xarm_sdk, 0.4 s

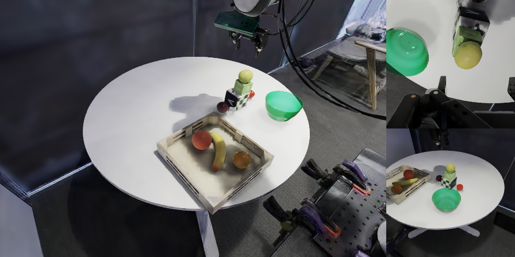R 668 -130 271, 5 -30 -95, 98 18 0, 79. Camera 216 478 597, 55 -44 -71, -61 -79 1
arm.set_servo_cartesian([668.2, -130.2, 271.0, -179.9, 17.9, 100.6])
arm.set_gripper_position(757)

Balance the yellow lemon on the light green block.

arm.set_servo_cartesian([670.7, -130.7, 270.2, -179.7, 17.9, 100.8])
arm.set_gripper_position(760)
